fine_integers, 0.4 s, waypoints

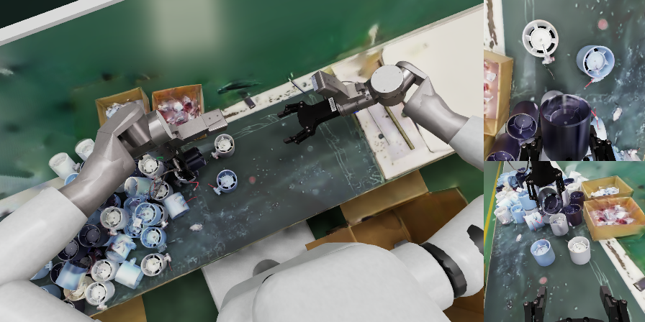R 373 -173 151, 14 86 -48, 95 -26 -18, 70. L 390 101 136, -7 -12 -99, -99 -6 8, 56. Camera 152 48 983, 21 -9 -97, -40 -91 0
37281,-17302,15056,-18244,-12500,-9010,6972,38956,10075,13586,21902,-20486,460,5631

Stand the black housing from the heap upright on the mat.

38572,-12797,16266,-15721,-13583,-9720,7004,39004,4235,13831,19529,-18172,5317,4030
